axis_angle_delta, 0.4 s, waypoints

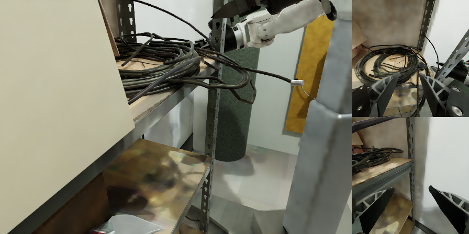R 362 -230 -34, 96 1 -29, -1 -100 -4, 78. L 329 61 117, 67 -61 -43, -62 -77 11, 45. Camera 471 585 170, -8 -88 -46, -100 9 -1

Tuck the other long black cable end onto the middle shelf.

left position: -1.2 2.3 1.0; rotation: 0.41 -0.91 0.07 3.9; gripper: 5.0
